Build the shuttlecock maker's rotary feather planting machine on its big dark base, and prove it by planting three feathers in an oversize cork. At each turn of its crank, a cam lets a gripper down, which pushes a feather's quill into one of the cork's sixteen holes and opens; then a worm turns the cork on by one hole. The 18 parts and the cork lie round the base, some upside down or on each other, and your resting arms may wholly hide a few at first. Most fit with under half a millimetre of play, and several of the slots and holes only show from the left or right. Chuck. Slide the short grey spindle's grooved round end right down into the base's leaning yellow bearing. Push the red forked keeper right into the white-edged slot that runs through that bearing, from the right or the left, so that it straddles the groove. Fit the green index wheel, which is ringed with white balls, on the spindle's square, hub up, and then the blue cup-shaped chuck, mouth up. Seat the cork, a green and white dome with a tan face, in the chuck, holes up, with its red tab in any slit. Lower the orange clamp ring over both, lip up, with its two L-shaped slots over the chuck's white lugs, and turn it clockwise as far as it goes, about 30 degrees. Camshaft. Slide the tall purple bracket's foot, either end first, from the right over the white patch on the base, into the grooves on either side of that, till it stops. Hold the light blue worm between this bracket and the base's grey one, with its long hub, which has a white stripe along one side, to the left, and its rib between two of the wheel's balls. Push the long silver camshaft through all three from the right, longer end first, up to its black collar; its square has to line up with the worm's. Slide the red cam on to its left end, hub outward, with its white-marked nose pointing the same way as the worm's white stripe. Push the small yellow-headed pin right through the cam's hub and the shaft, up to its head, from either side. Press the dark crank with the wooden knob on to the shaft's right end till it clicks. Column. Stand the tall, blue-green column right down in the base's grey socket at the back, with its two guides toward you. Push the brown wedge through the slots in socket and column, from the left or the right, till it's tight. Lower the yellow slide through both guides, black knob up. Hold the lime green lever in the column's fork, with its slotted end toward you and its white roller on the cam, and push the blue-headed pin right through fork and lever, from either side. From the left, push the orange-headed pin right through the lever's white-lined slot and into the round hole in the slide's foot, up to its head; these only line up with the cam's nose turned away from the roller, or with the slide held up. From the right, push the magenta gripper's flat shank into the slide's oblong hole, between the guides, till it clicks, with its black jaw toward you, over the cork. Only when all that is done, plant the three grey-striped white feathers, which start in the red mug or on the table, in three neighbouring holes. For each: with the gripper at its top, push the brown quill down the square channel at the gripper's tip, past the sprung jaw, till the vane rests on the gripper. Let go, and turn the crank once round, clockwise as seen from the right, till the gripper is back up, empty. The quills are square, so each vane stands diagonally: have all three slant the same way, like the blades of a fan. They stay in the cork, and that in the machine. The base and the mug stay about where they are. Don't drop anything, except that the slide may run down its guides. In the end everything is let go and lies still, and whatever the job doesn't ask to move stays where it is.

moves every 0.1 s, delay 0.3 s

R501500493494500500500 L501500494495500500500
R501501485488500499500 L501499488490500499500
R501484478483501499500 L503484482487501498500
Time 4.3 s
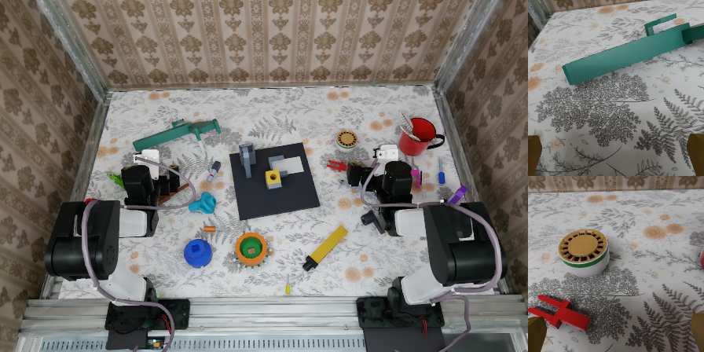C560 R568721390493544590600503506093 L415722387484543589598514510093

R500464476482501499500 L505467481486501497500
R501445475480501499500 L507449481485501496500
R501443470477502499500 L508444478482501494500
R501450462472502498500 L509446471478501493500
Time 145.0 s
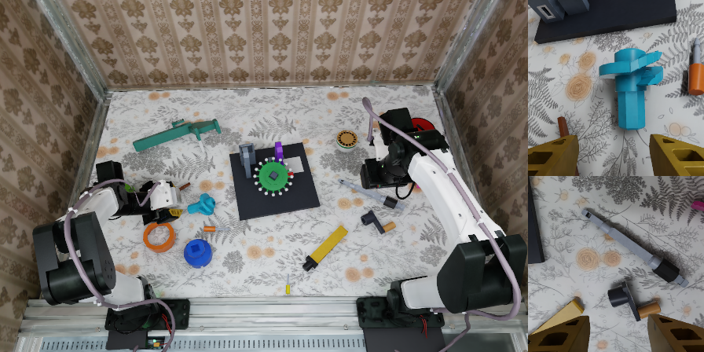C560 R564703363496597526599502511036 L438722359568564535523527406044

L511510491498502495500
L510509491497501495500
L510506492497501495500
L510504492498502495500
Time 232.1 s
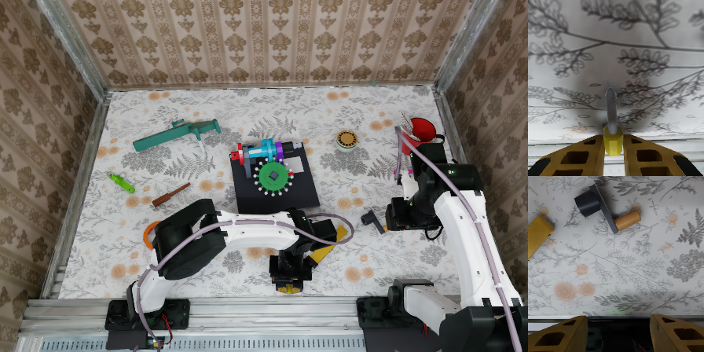C560 R575703334498600509600501502039 L510738305498594465600500494010

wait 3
L495489499499501502492
L491478499499501503492
L491466508498502502492
L494455518498503500491
L512442533500505489491
L523436543502506481491
L523443540502506479491
L520452532502507480491
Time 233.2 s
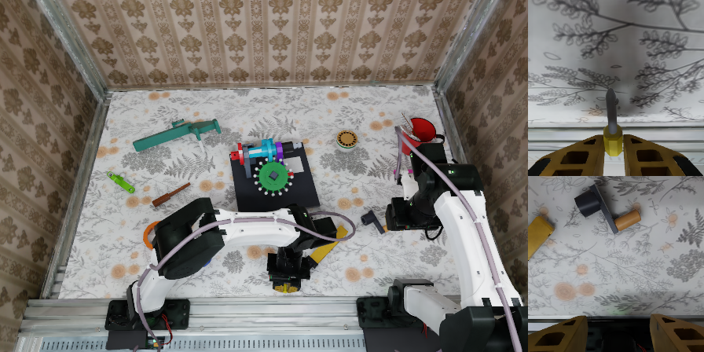C560 R575703334498600509600501502039 L508734307495593463600503493010

L518459524502507482491
L520460523502507481491
L520460525503506480491
L519462527503506481491
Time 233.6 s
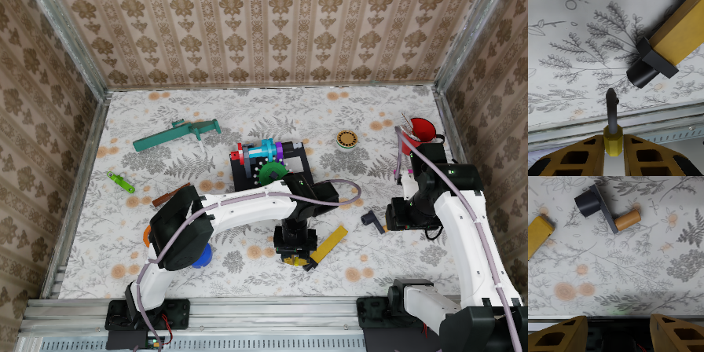C560 R575703334498600509600501502039 L515723320508594467599487489010

L518464528504506481491
L519464528505506480491
L519464532506507478491
L521463538508507476491
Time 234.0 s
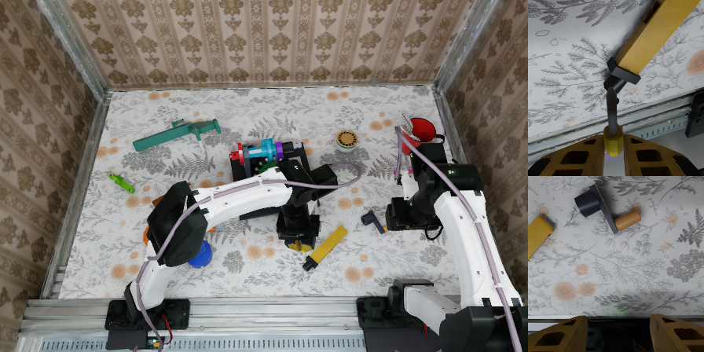C560 R575703334498600509600501502039 L519717327519593469596475484010

L522462539509507475491
L522461542511508474491
L521461544512509474491
L520462540512509476491
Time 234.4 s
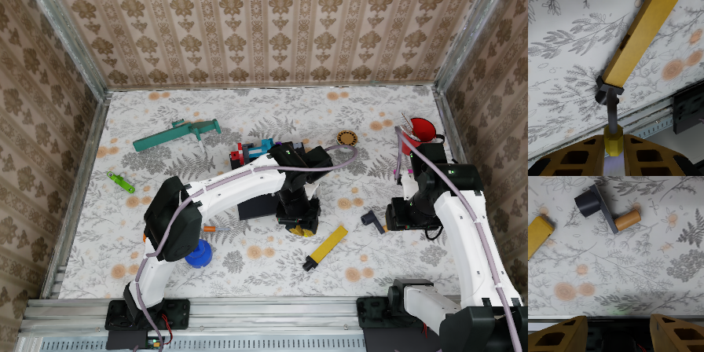C560 R575703334498600509600501502039 L521712335529591472591465479010

L518462543514509475491
L516465545515509475491
L514468540513508477491
L512465545516509477491
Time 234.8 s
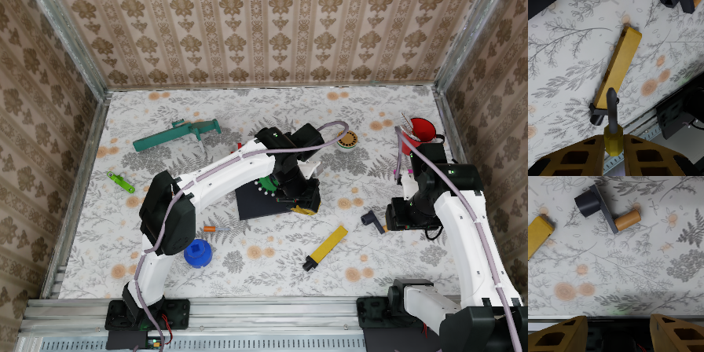C560 R575703334498600509600501502039 L524706346542588478583453471010

L511463547518509476491
L511464543517509478491
L507466545519509478491
L505466548521510478491
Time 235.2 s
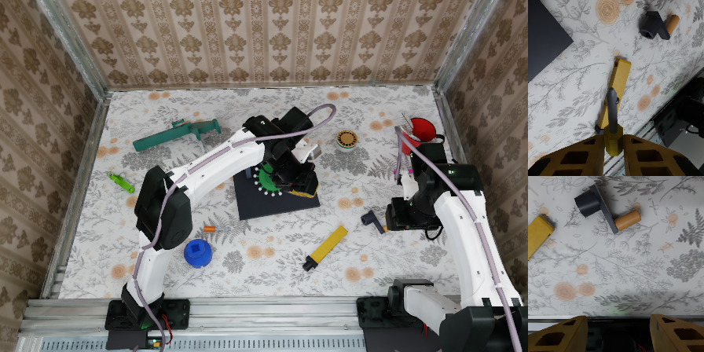C560 R575703334498600509600501502039 L523702357553583484575445463010

L505469542519509479491
L501468545521509479491
L499468546522510479491
L499470540521509482491
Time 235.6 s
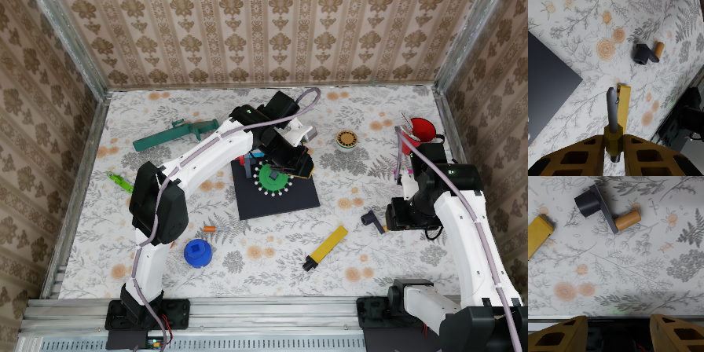C560 R575703334498600509600501502039 L522698368562578491566442452010

L495471542522509482491
L492471543524509482491
L494473538523509483491
L488476540524509484491
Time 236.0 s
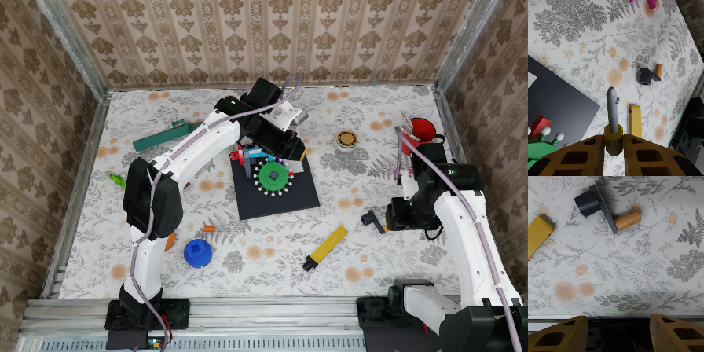C560 R575703334498600509600501502039 L518694379571571499557442441010

L485476539525509485491
L487476534524509486491
L482477535526508487491
L479478535527509487491
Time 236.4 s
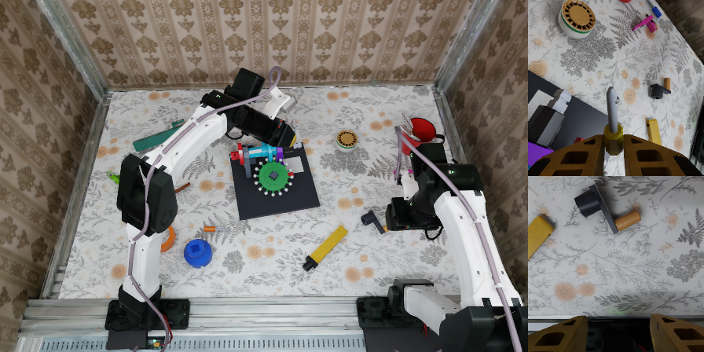C560 R575703334498600509600501502039 L513691389577564506549448430010

L482477531525508488491
L478474532528508488491
L475475532530509488491
L478476527528509489491
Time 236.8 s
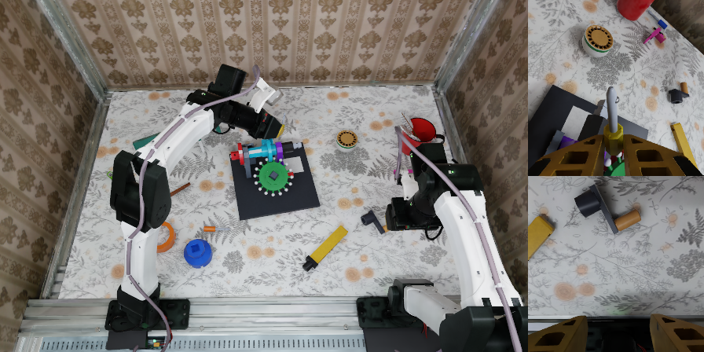C560 R575703334498600509600501502039 L505691398581558513544457421010

L473475527530508490491
L470475526531508490491
L473477521529508491491
L469475520531508492491
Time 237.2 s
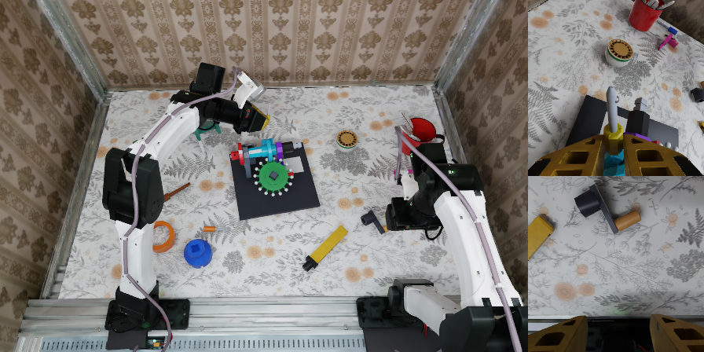C560 R575703334498600509600501502039 L496692406584551520539469414010

L467475519533508493491
L471475516532508493491
L467476513533507494491
L465476511535508495491
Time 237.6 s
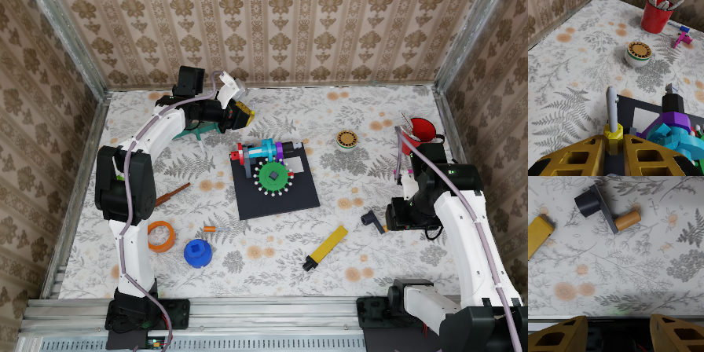C560 R575703334498600509600501502039 L486694411586545525536482408010

L467475509533508495491
L465474506535508496491
L464476503536508496491
L466480499535508497491
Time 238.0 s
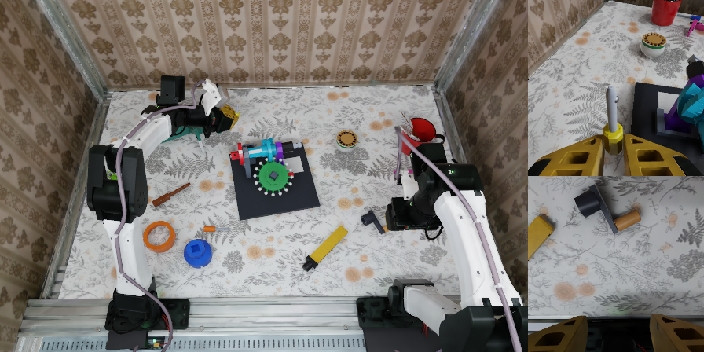C560 R575703334498600509600501502039 L474699414587539530534498406010

L467481494534507498491
L469482491535507498491
L469485488535507498491
L479475493531507498491
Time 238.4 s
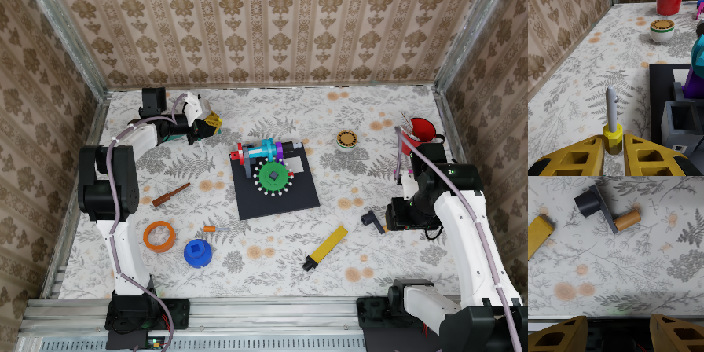C560 R575703334498600509600501502039 L463705413588533535532514406010

L484475491529507499491
L490482487527507499491
L490494478524507499491
L489489484522505499491
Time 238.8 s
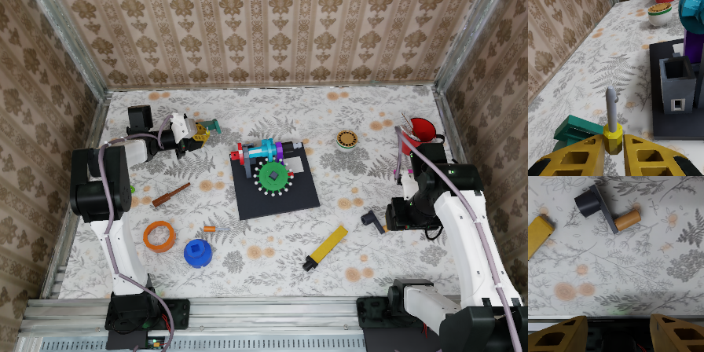C560 R575703334498600509600501502039 L454712409589527538530528409010

L498488488519505499491
L509490489516506499491
L517498484512506499491
L514494489511506499491
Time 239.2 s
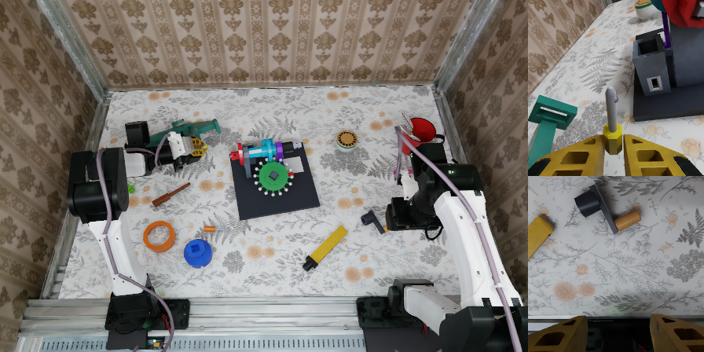C560 R575703334498600509600501502039 L452719401589524538528535411010

L524495493509506499491
L528495498507506499491
L531499497504505499491
L529500501503504499491
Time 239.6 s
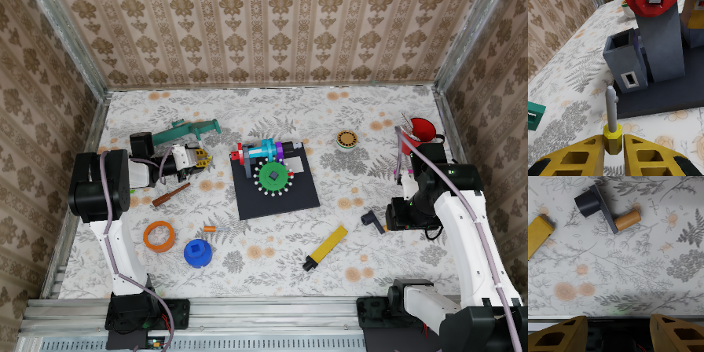C560 R575703334498600509600501502039 L455724395590524536526537411010

L523499505503502500491
L518496509504501500491
L515494510505500500491
L510492511505500499491
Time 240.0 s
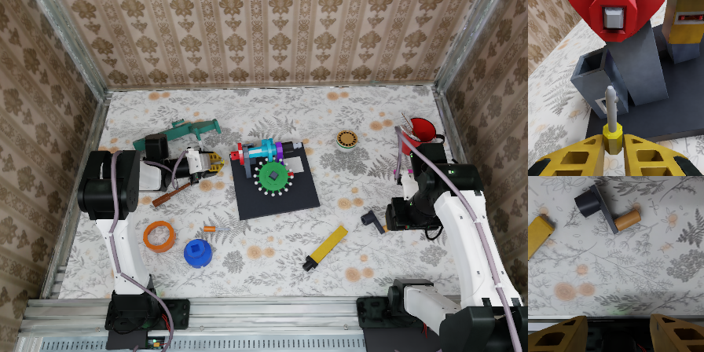C560 R575703334498600509600501502039 L465725392593524530520536409010

L508491511506500499491
L508490511506500499491
L509489510506501499491
L511489509506501499491
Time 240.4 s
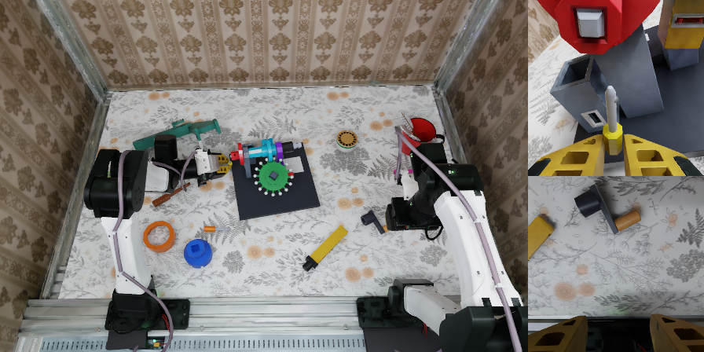C560 R575703334498600509600501502039 L470727392593525528519535408010

L511489510506501499491
L510489511507501499491
L507489511507501498491
L504488512507500498491
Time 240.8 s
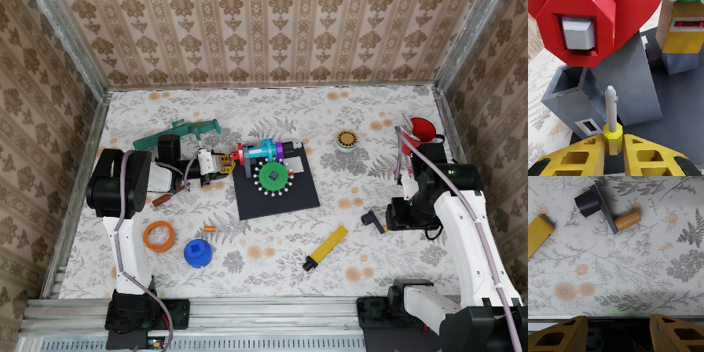C560 R575703334498600509600501502039 L472727392593525527518534408010

L502487513507500498491
L501487513508500499491
L502487512508500499491
L502487512508500499491
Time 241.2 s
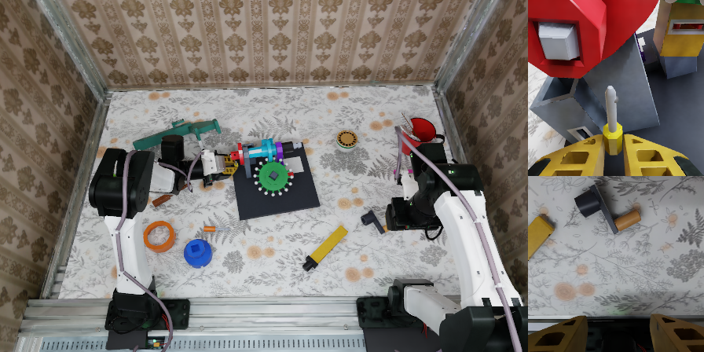C560 R575703334498600509600501502039 L474728391593525527517533407010

L501488511507500499491
L501491509505500499491
L501495504
hold
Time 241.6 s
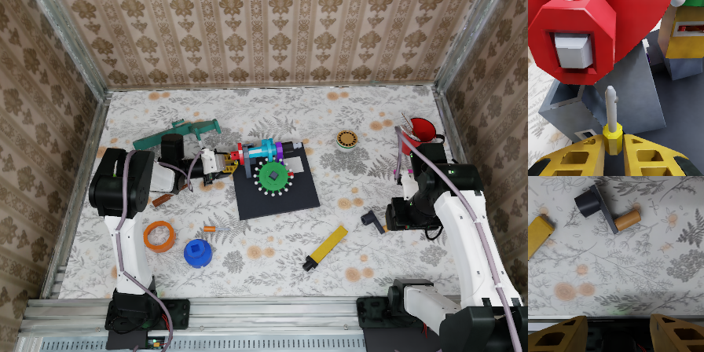C560 R575703334498600509600501502039 L474726393593524528518536409010

hold
hold
hold
hold
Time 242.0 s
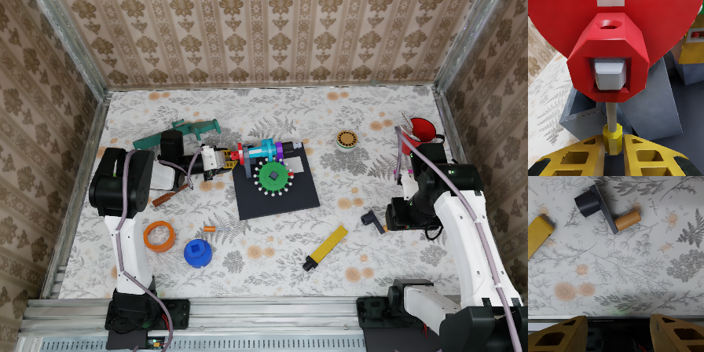C560 R575703334498600509600501502039 L474724395593523529518540410010

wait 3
L499500499501501501491
L498499499502502502491
L497499500
L496499501501501501491
L496498500
L495498499
L496497499
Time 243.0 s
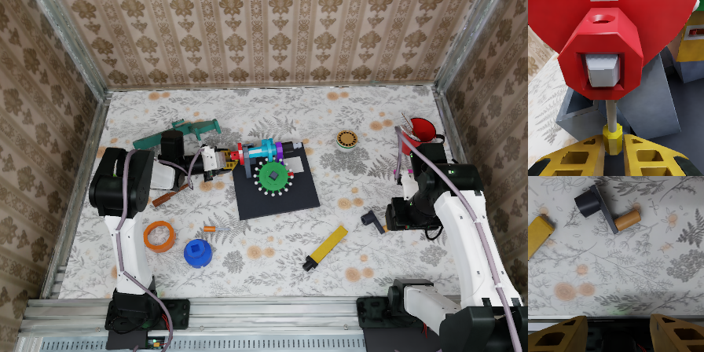C560 R575703334498600509600501502039 L474725394593523528517540410010

L497496498
L497496498500500500491
L497495498
L498494498
L499493497
L498494497
L498493497
L498493497
L498494497
L498494497
L498494497
L498494497
L498493498
L499493499
L499494501
L499498500
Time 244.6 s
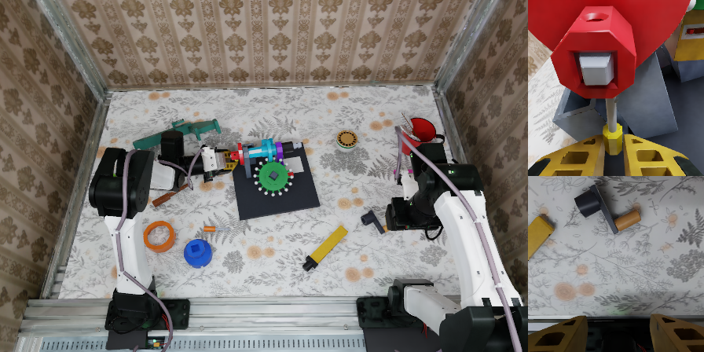C560 R575703334498600509600501502039 L474725394593524528517540410010

hold
hold
hold
hold
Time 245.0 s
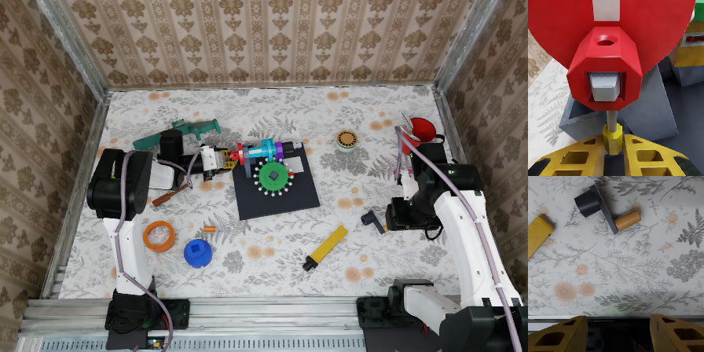C560 R575703334498600509600501502039 L474723394593524528517540410010

L498498500501500500509
L496497500502499501500
L498495499
L500493498502501500500
L502492497502502499500
L503489496503503498500
L504486496504503498500
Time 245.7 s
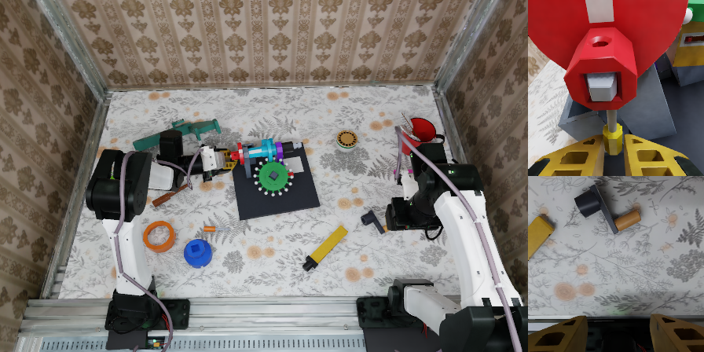C560 R575703334498600509600501502039 L474723393593524529518540410010

L504484495504504498500
L504484495504504497500
L504488495504504497500
L504486494504504497500
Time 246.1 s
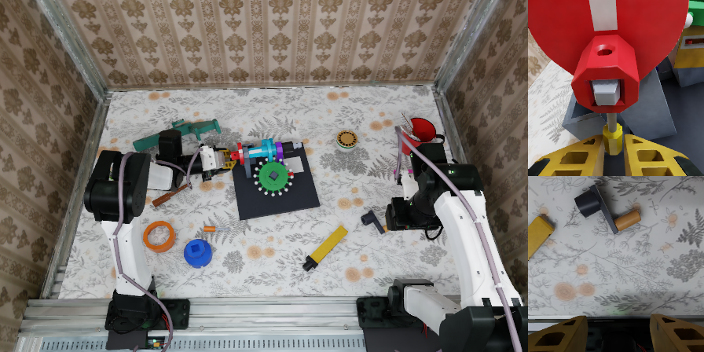C560 R575703334498600509600501502039 L474722393592525530518541410010

L504484494503504497500
L504485494503504497500
L504485494503504498500
L504486494502504498500
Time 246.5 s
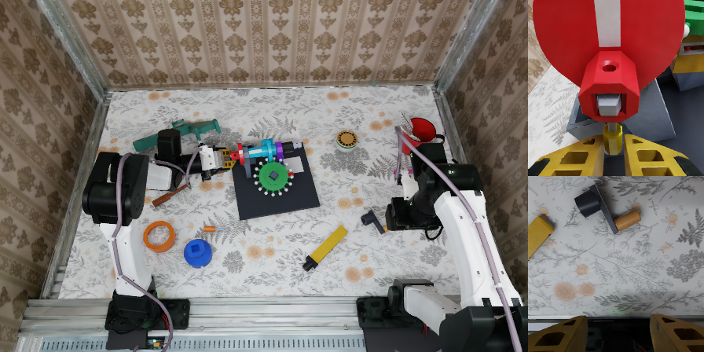C560 R575703334498600509600501502039 L474720392592524530518542411010

L504486494502504498500
L505484494503504498500
L505484494503504498500
L505486494503504498500
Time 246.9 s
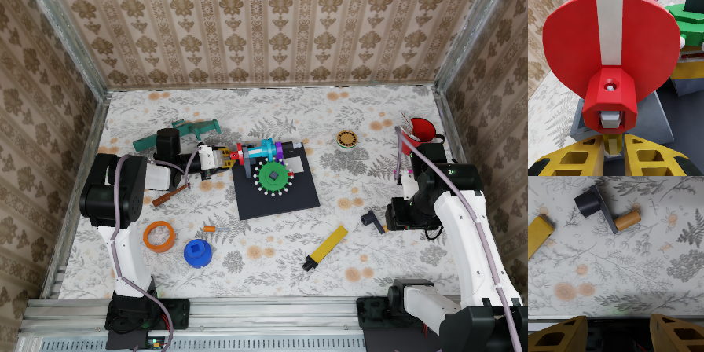C560 R575703334498600509600501502039 L474718392592524530518542411010

L505485495504504497500
L506485495505505496500
L506483495506506496500
L507480494507507495500
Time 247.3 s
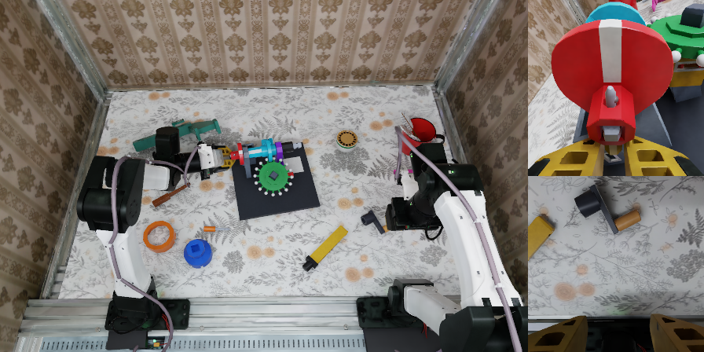C560 R575703334498600509600501502039 L474716391593524529517542411010

L508478493508508495500
L509476493508508494500
L509473492509509494500
L510470491510510493500
L511468490511511493500
L511468491511511493500
L500500500500500500500
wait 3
L500499497500501500516
L500500496500502500515
L492499492499502500509
L484500489
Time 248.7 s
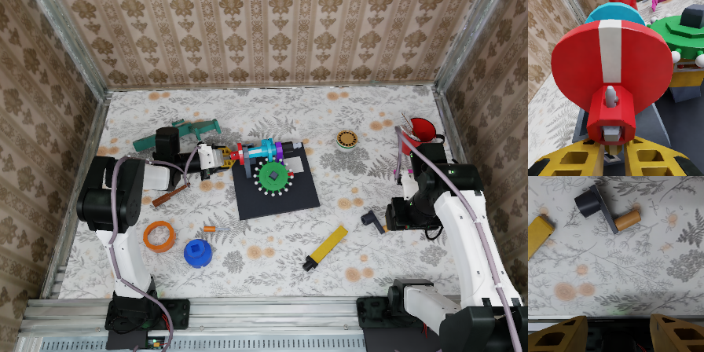C560 R575703334498600509600501502039 L474716391593524529518541411013

L473502485497502501500
L463504485496501502500
L460506480494498504528
L462507472492496506528
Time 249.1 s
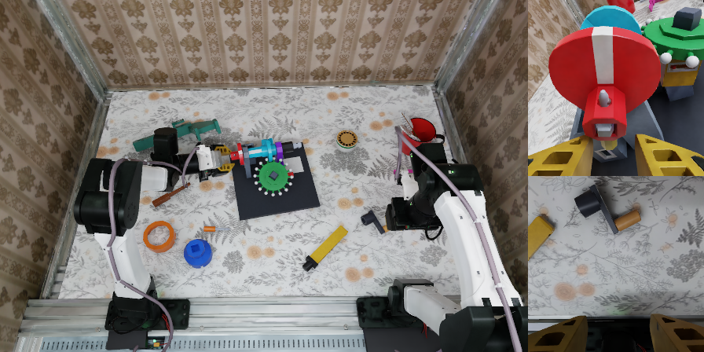C560 R575703334498600509600501502039 L472715389592525529517541410025

L466507467490495507514
L469508464489495508515
L469510463487494509514
L470513461486494509508
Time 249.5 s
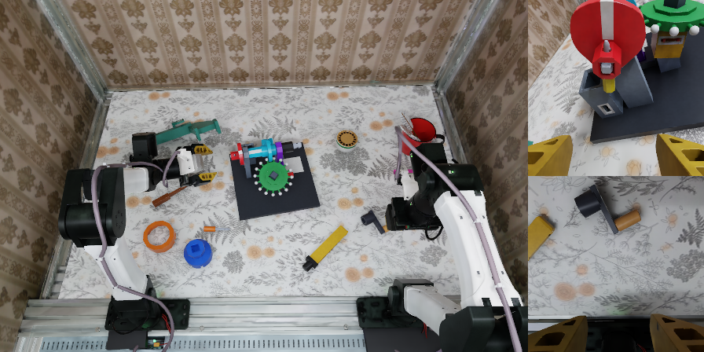C560 R575703334498600509600501502039 L459715384589531533520539410052

L473514457485495509500
L477514453484495509500
L480514452484496509500
L483513449483497508500
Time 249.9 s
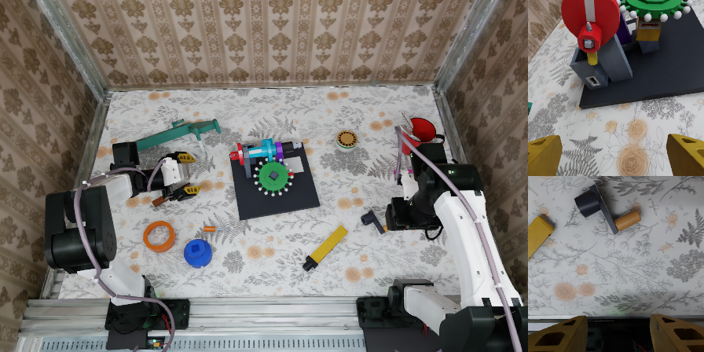C560 R575703334498600509600501502039 L449714375584540537524534409066

L485512448482498507500
L487512447482498507500
L491511445481499506500
L494509443481499505500
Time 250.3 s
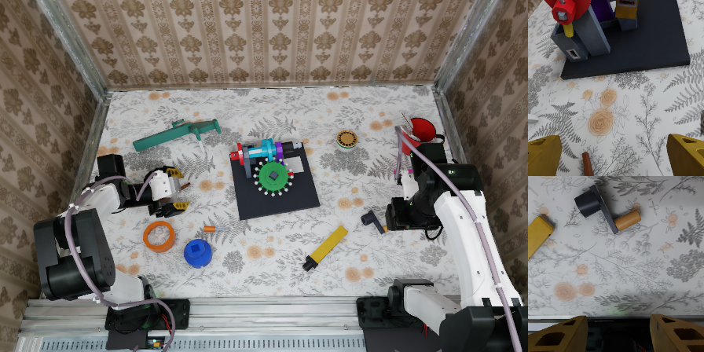C560 R575703334498600509600501502039 L442714363577551538526528408067

L496508444480500504500
L499506442480500503500
L502505444481500502500
L504504449483500501500
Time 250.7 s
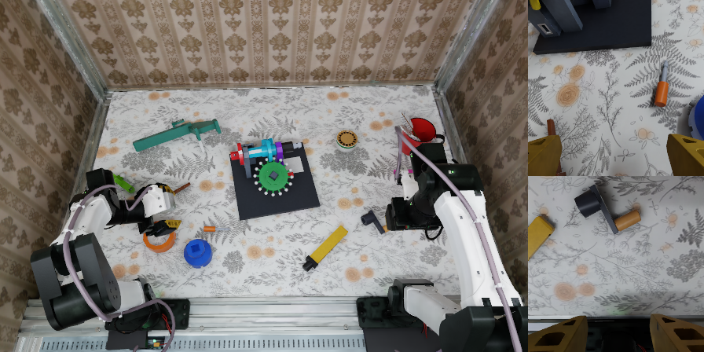C560 R575703334498600509600501502039 L439715350572561534528520406067

L509505456485500500500
L511506463487500499500
L512507469488500498500
L511506474489500497500
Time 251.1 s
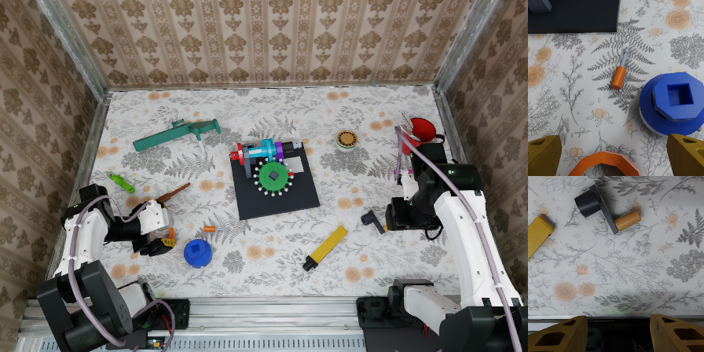C560 R575703334498600509600501502039 L438715337568568529528513405067

L509504479489499497500
L509505483490499497500
L511505485491500497500
L512507486492500497500
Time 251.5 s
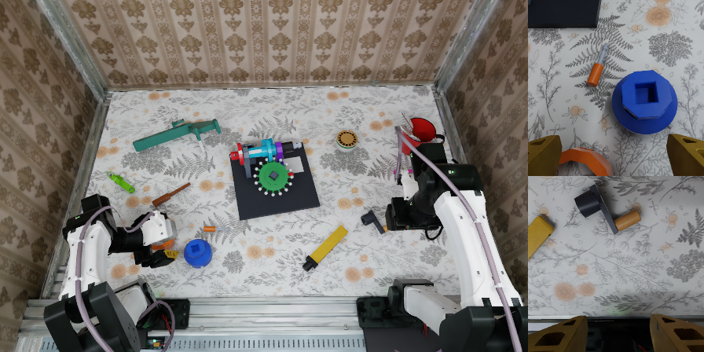C560 R575703334498600509600501502039 L440716331566570527528510405067

L511507488493500497500
L509506491495500497500
L506505494495499498500
L504503496496499498500
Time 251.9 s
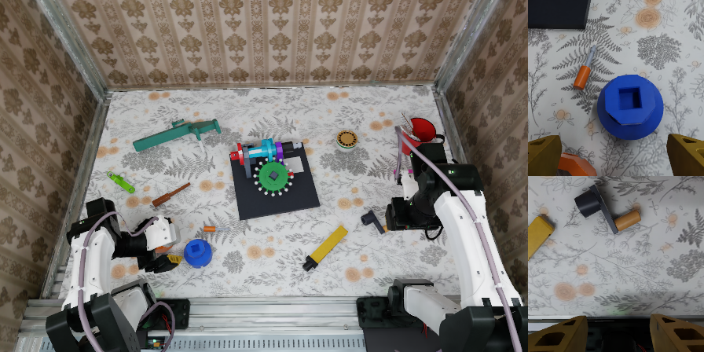C560 R575703334498600509600501502039 L443717328567570525528508404067

L503502497496499498500
L502502497496500498500
L502502497495500498500
L502502497495500498500
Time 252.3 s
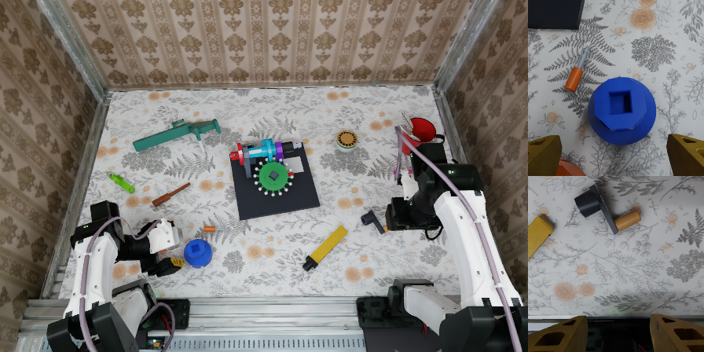C560 R575703334498600509600501502039 L444718327567570525528507404067

L502501497496500498500
L502501497497500498500
L502501498497500498500
L502500498
L502500498
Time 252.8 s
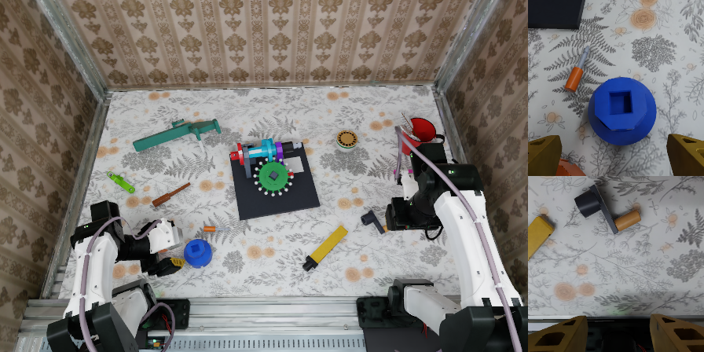C560 R575703334498600509600501502039 L444718327567570525528507404067

L501499499
L501499499
L501499499
L501499499
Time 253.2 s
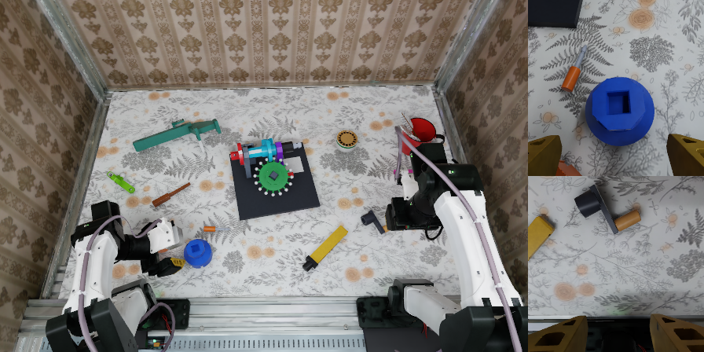C560 R575703334498600509600501502039 L444719326568570523529504404067

hold
hold
hold
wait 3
L506503502499498499500
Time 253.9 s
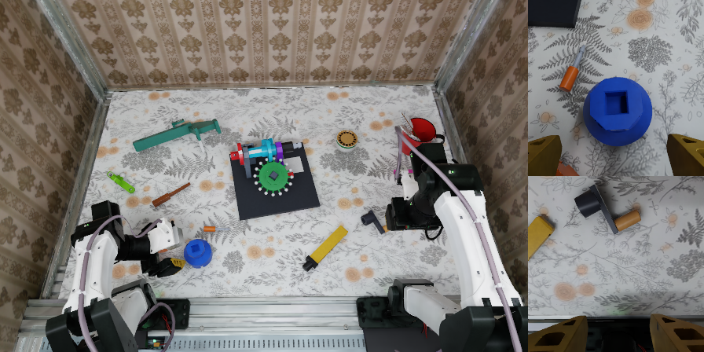C560 R575703334498600509600501502039 L444719326568570523529504404067

L510507503497495499500
L511508503498495500500
L506506508501495501500
L503505512504496502500
L502506513504497502500
L503508512504497502500
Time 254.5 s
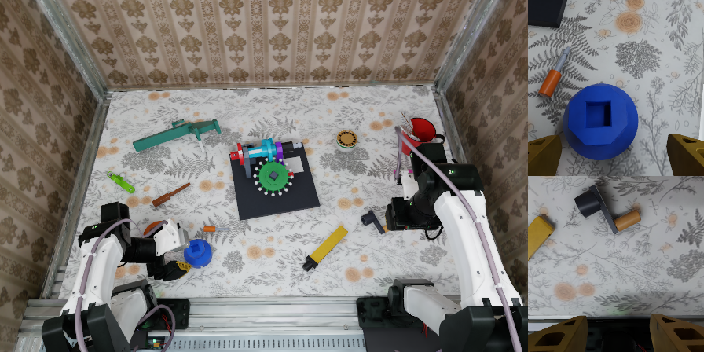C560 R575703334498600509600501502039 L448721324570569519529496404067

L503508513505497502500
L501505513506497503500
L501505513506498503500
L501505513506498503500
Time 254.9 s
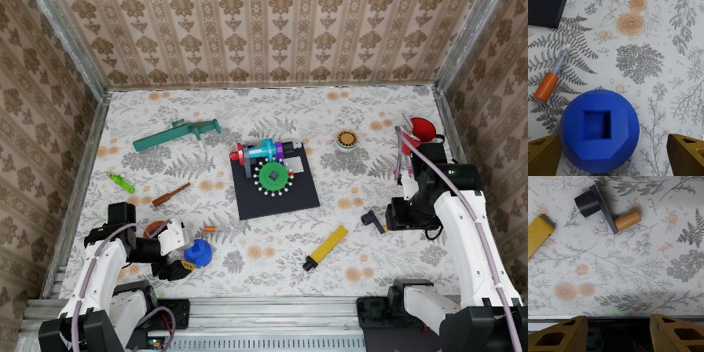C560 R575703334498600509600501502039 L450723325570569519530495405067

L500505512506498503500
L501506512506498503500
L502505512506499503500
L501505511506499503500
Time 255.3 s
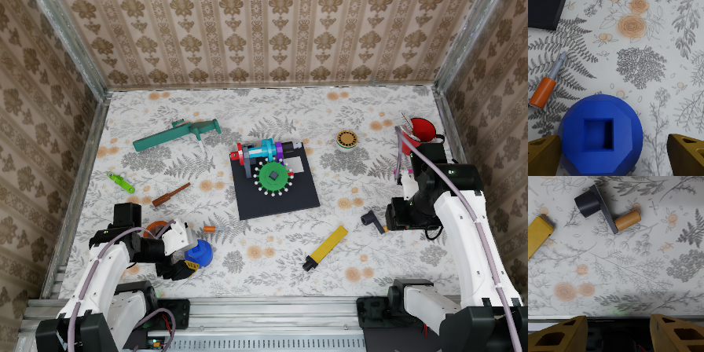C560 R575703334498600509600501502039 L452725325570569519531494405067

L498503512506498504500
L496503511505498504500
L496503510505498504500
L496503509505498504500
